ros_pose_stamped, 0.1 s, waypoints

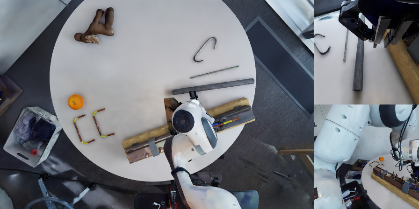R 631 67 97, 4 -28 -96, -99 -15 1, 24. Camera 757 231 1100, -13 1 -99, 1 -100 -1
pose: {position: {x: 0.6315, y: 0.0670, z: 0.0974}, orientation: {x: 0.750, y: -0.647, z: 0.104, w: 0.094}}
gripper: {position: 0.0242}

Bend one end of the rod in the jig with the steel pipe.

pose: {position: {x: 0.6531, y: 0.0407, z: 0.0868}, orientation: {x: 0.751, y: -0.646, z: 0.104, w: 0.091}}
gripper: {position: 0.0459}
